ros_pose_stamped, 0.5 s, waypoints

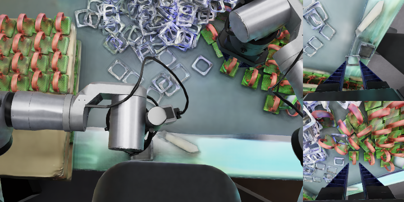R 432 -207 62, 0 1 -100, -42 -91 -1, 33. L 237 54 61, -1 0 -100, -95 -32 0, 44. Camera 138 -8 1127, 17 1 -99, 4 -100 0
right_pose: {position: {x: 0.4325, y: -0.2066, z: 0.0624}, orientation: {x: -0.977, y: 0.214, z: -0.001, w: 0.003}}
right_gripper: {position: 0.0331}
left_pose: {position: {x: 0.2368, y: 0.0540, z: 0.0610}, orientation: {x: 0.812, y: -0.584, z: -0.004, w: 0.000}}
left_gripper: {position: 0.0438}

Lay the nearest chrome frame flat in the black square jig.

right_pose: {position: {x: 0.4308, y: -0.2072, z: 0.0470}, orientation: {x: -0.976, y: 0.216, z: 0.002, w: 0.002}}
right_gripper: {position: 0.0322}
left_pose: {position: {x: 0.2127, y: 0.0321, z: 0.0605}, orientation: {x: 0.754, y: -0.656, z: -0.002, w: -0.001}}
left_gripper: {position: 0.0334}
